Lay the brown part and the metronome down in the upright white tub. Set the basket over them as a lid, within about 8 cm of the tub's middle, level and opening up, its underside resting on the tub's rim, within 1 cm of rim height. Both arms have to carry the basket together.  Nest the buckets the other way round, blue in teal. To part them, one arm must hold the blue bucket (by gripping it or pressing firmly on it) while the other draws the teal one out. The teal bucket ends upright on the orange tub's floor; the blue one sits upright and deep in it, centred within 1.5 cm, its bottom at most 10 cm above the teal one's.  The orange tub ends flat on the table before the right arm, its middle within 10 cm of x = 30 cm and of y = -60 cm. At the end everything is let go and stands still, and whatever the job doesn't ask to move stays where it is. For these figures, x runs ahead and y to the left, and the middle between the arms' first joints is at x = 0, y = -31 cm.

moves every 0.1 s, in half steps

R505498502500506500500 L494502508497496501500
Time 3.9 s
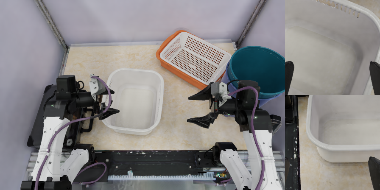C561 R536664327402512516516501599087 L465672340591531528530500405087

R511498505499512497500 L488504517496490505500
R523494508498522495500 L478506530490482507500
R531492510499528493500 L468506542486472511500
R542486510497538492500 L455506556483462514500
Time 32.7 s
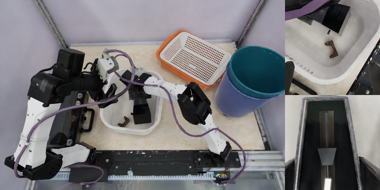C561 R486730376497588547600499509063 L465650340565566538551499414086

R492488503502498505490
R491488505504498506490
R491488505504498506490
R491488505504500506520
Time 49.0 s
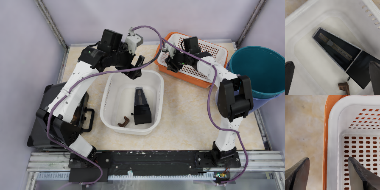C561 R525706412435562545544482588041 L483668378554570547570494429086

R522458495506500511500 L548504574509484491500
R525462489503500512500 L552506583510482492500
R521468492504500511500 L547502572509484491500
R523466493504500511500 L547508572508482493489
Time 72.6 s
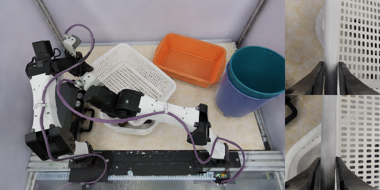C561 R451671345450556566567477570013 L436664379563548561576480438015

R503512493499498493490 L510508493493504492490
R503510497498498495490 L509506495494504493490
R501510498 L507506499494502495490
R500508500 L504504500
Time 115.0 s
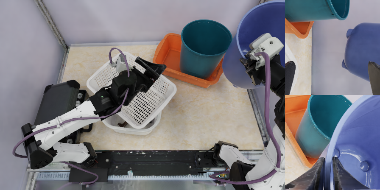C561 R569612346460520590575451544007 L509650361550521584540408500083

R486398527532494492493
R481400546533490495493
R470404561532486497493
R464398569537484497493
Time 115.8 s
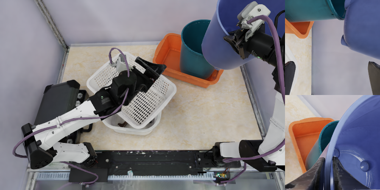C561 R558606362443520580567456559007 L509650361550521584540408500083

R482400529547496497493
R491414529541500497493
R497422527538504498493
R498424523537504497493
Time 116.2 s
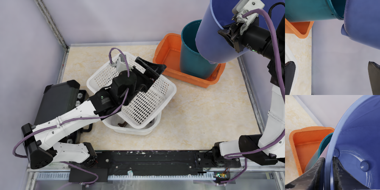C561 R553604367439518577564455562007 L509650361550521584540408500083

R500422520538504498493
R503420517539504496493
R503420517539504496493
R502420516539504496493
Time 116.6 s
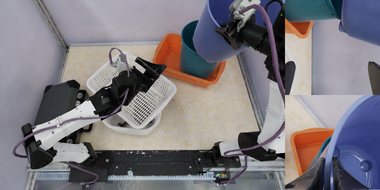C561 R552605370438518576564456563007 L509650361550521584540408500083

R503420512539504496493
R506420507541506497493
R510418502541506497493
R510416498541506497493
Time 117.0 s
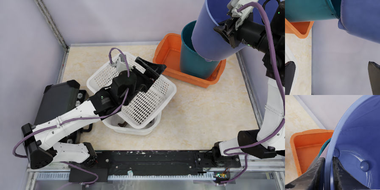C561 R552605371437518576564456563007 L509650361550521584540408500083

R510420498539506496493
R510422498539506496493
R510424498539506496493
R509434500535506496493
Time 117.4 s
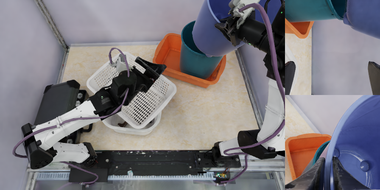C561 R552601371438513577564452560007 L509650361550521584540408500083

R508446497528504497493
R505458494521504498493
R503470493513502499493
R502484496506500501493
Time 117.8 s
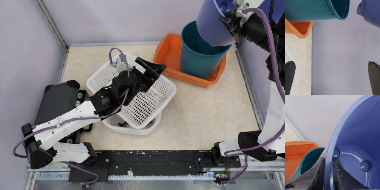C561 R553594371439505579564444553007 L509650361550521584540408500083

hold
R498508504
R499514506
R499514506
R499512506
R498512505
R498512505
R498512505
R499512506
R498512505
R496522518491500500493
R494530532488500501493
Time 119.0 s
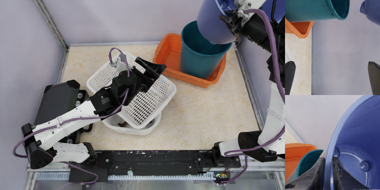C561 R553593370439504579564444552007 L509650361550521584540408500083

R492546556482502501493
R489558574479502502493
R487562582478504501493
R483564580479502502493
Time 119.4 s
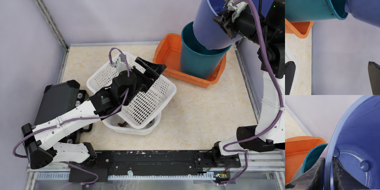C561 R551603381439514578564451559007 L509650361550521584540408500083

R487538558488504501493
R490536552488504501493
R489534554490506502493
R491524544493506501493
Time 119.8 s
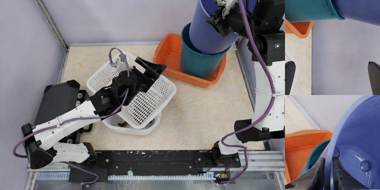C561 R550611389440522577565456563007 L509650361550521584540408500083

R490536552490506502493
R490544557488508501493
R490534546490506502493
R490546551488508501493
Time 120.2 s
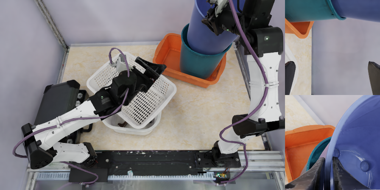C561 R549618395441526577566460564007 L509650361550521584540408500083

R489554554487508501493
R490542542491508500493
R488550545487508499493
R487558544486510498493
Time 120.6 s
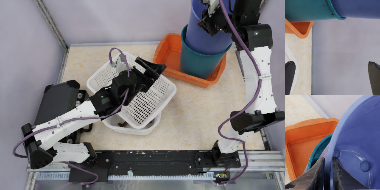C561 R547627403443533575567466566007 L509650361550521584540408500083

R490546537489508500493
R488558536487510499493
R490566537487512501493
R490552531489510500493
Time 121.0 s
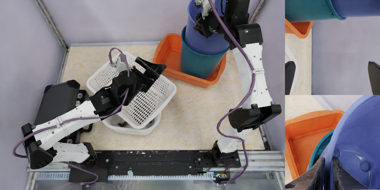C561 R546635407446539574569469566007 L509650361550521584540408500083

R490560531489510500493
R491560529491510500493
R494554524494510499493
R495548515496510500493
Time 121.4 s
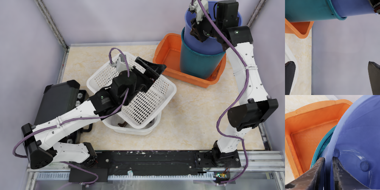C561 R545648411449546573570474566007 L509650361550521584540408500083

R495532511499508502493
R499526508499508502493
R499506502502508501493
R502500496504508502493
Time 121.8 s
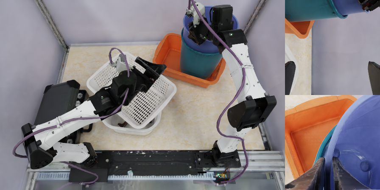C561 R544654413449547572571475566007 L509650361550521584540408500083

R501502494504508502493
R501506492502506501493
R503494488504506502493
R503494484
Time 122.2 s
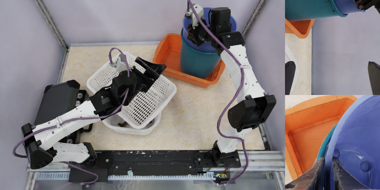C561 R544657414450547573572475565007 L509650361550521584540408500083

R502500486
R502506486
R501506487
R501504487
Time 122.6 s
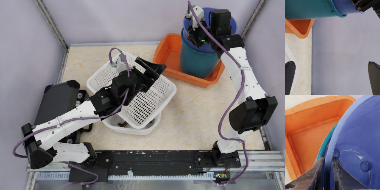C561 R544657414450545574572474564007 L509650361550521584540408500083

R501502487
R501502487
R501502487
R501502487
R501502487
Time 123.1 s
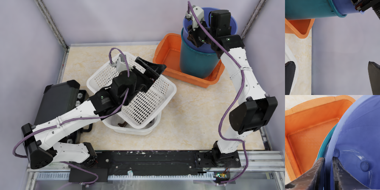C561 R544657414451544575572474564007 L509650361550521584540408500083

R501502487
R501502487
R500502489
R500502491
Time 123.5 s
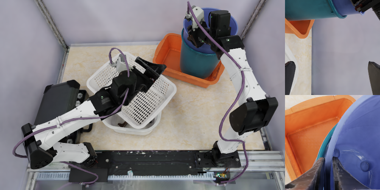C561 R544657414452544575573474563007 L509650361550521584540408500083

R501502492
R501502492
R501502494
R501502494
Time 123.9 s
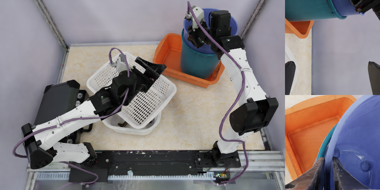C561 R544657413452545575573474563007 L509650361550521584540408500083

R500502496
hold
hold
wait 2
R500502500498500499531
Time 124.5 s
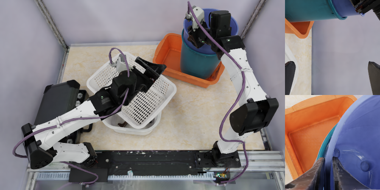C561 R545657413452545575573474563007 L509650361550521584540408500083

R500502500498500499531
R499502502498500499528
R498500505
R498498505
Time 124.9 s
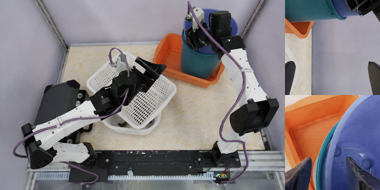C561 R545658412452546574573475563037 L509650361550521584540408500083

R499498508
R499500508
R494488504
R491476500
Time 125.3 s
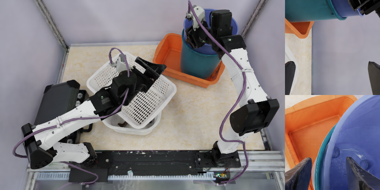C561 R545655412452545575573474562037 L509650361550521584540408500083

R488460497
R485460495
R484478482494498493500
R482498468495498487500
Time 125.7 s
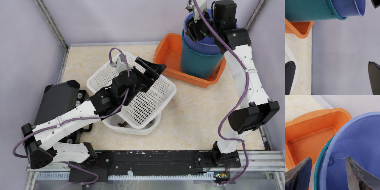C561 R542643411451540577573470562037 L509650361550521584540408500083

R482520443494498480500
R486516424498496475500
R497508429501498478500
R511514428502498477500
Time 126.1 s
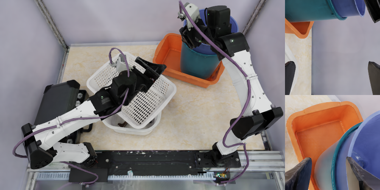C561 R537642400452544575568464564037 L509650361550521584540408500083

R518530436500500476500
R527570440492500468500
R534590445489500466500
R534580463489502471500
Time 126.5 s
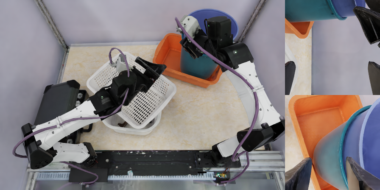C561 R540648390456550575562457565037 L509650361550521584540408500083

R541582472489502471500
R541584477491502472500
R546596475489502471500
R552598477490502469500
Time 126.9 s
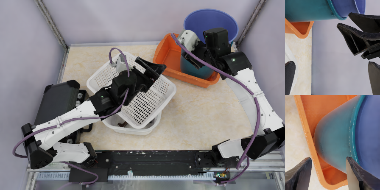C561 R545659385463560571556453568037 L509650361550521584540408500083

R558590484492502470500
R560588490493502471500
R564588498495504472500
R568588504497504472500
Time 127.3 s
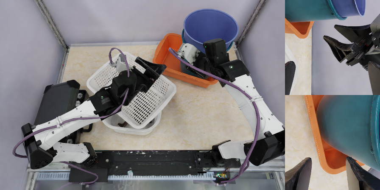C561 R552672381471568568550450571037 L509650361550521584540408500083

R568586509497504472500
R569584512497504472500
R569582513498502471500
R567582513498502471500
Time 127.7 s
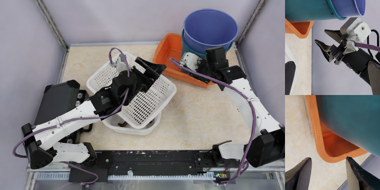C561 R561684382481573565544447573037 L509650361550521584540408500083

R566584510499500469500
R561582510501500470500
R555574509501498470500
R548560511503500475500
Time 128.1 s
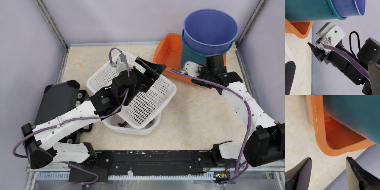C561 R568695382490577563535443574037 L509650361550521584540408500083

R537550510502498477500
R530548507500500480500
R525550503499500482500
R522550499497500483500
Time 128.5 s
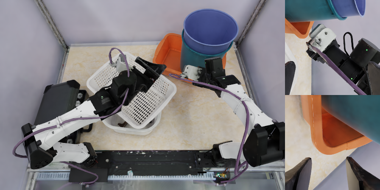C561 R571699383496576565529439573037 L509650361550521584540408500083

R521550498496500485500
R521546498495500487500
R519548497495500487500
R518550495495500487500
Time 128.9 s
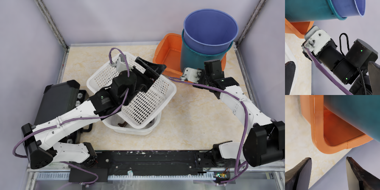C561 R572701383498576566526437573037 L509650361550521584540408500083

R515548496494500489500
R513542495493502490500
R510536498494502493500
R509534495494502495500
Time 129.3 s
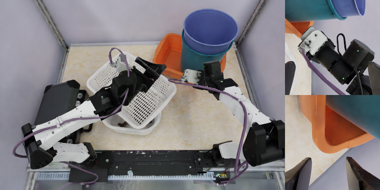C561 R574702383501575566524436573037 L509650361550521584540408500083

R507534494494500495500
R507536494493500497500
R507536494493500497500
R507532494493502497500
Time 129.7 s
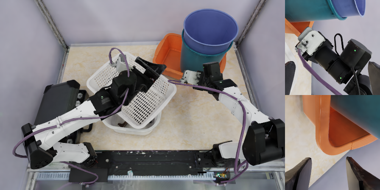C561 R574705382501577564523437574037 L509650361550521584540408500083

R506520496
R504504500
R504498500
hold
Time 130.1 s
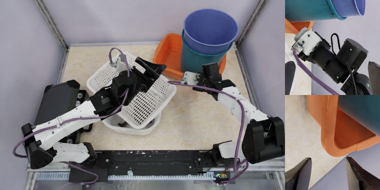C561 R574707382502577563523438575037 L509650361550521584540408500083

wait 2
R502512510
R506524520
R508536530
R510540531
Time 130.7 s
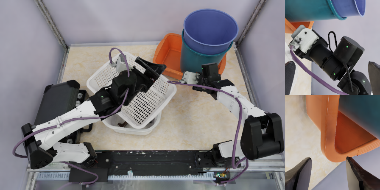C561 R575709384503577563523438575037 L509650361550521584540408500083

R507534529
R501524527
R499514522505498502500
R498512519
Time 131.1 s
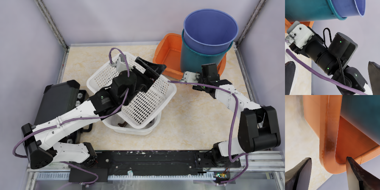C561 R576714387505577563523438575037 L509650361550521584540408500083

R499512517
R501514518
R502518516
R502518516
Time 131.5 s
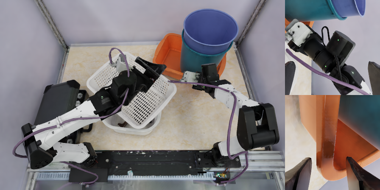C561 R577716389505576564523437574037 L509650361550521584540408500083

R499514513
R497510507
R496506505
R494504504
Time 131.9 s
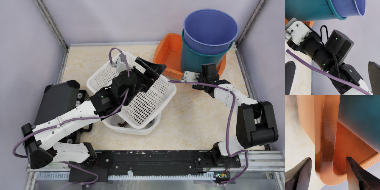C561 R577717390505576565523436573037 L509650361550521584540408500083

R495504502
R495504502
R497504503
R497504501
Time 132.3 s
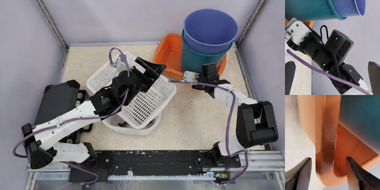C561 R577717390504577564523437574037 L509650361550521584540408500083

hold
hold
hold
hold
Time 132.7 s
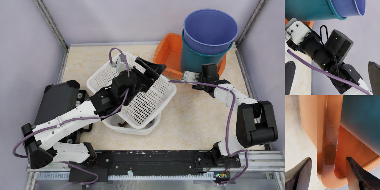C561 R577718390503577564523437574037 L509650361550521584540408500083

hold
R500498500500500500462
R500500500500500500462
R500500500500500500474
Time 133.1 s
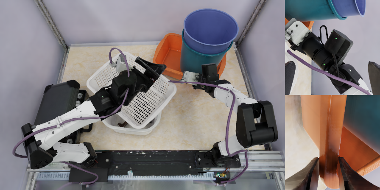C561 R577718390503577564523437574019 L509650361550521584540408500083

R501498503500500500481
R501498503500500500481
R499498502500500500481
R507496490
R514496480
R524496462500498500490
R532496444
